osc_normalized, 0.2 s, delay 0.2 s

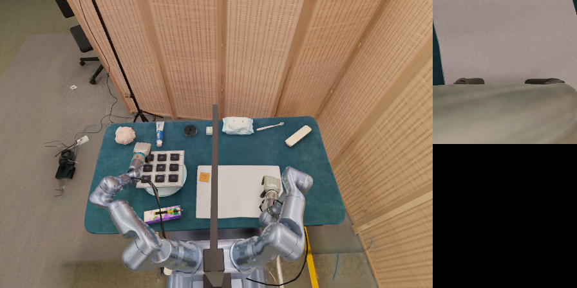R 337 -251 83, 12 46 -88, 97 -25 0, 57, tips -21 88 126, -35 133 145, -32 80 87, -47 77 77, -62 78 66. L 542 359 107, 1 -12 -99, 100 -5 2, 40, tips 0 89 122, 17 126 143, 24 77 98, 36 78 78, 52 78 69. Camera -129 -8 1287, 53 -1 -85, -3 -100 -1

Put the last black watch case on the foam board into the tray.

[0.000, 0.000, 0.000, 0.000, 0.000, 0.000, -0.18, 0.000, 0.000, 0.000, 0.000, 0.000, 0.000, 0.000, 0.000, 0.000, 0.000, 0.000, 0.000, 0.000, 0.000, 0.000, -0.001, 0.002, -0.003, 0.004, 0.000, 0.001, -0.09, 0.001, -0.006, 0.007, 0.000, 0.011, 0.002, 0.000, 0.000, 0.000, 0.000, 0.000, 0.000, 0.000, 0.000, 0.000]
